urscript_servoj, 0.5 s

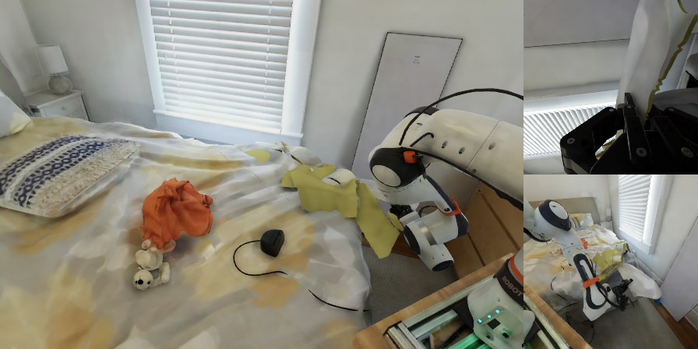R joints 21 85 -27 -121 -147 86 132, 525 -247 2, 94 -34 -1, 4 13 -99, 9. Camera -68 646 712, 75 -35 -56, -40 -91 4
servoj([0.3743, 1.4860, -0.4789, -2.1078, -2.5574, 1.4939, 2.3120])
rq_move(229)

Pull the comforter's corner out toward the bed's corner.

servoj([0.3497, 1.4452, -0.4864, -2.1474, -2.5718, 1.4280, 2.5654])
rq_move(255)
